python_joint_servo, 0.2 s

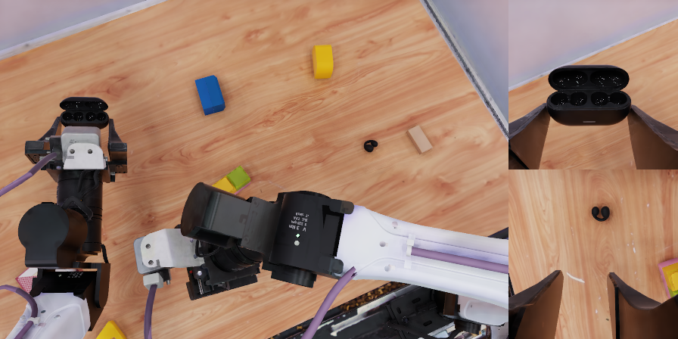R joints 53 96 77 -39 -19 -24, 204 33 138, 5 59 -81, 99 -12 -3, 42. L joints -22 99 43 58 -4 16, 464 140 177, 95 -31 1, -30 -92 -27, 68. Camera 157 -6 755, 24 -10 -96, -39 -92 0
right.servo_j([0.933, 1.668, 1.340, -0.689, -0.324, -0.415])
right.gripper.move(0.042)
left.servo_j([-0.388, 1.732, 0.751, 1.007, -0.062, 0.278])
left.gripper.move(0.068)

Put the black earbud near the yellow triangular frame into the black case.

right.servo_j([0.932, 1.758, 1.262, -0.502, -0.356, -0.472])
right.gripper.move(0.043)
left.gripper.move(0.055)
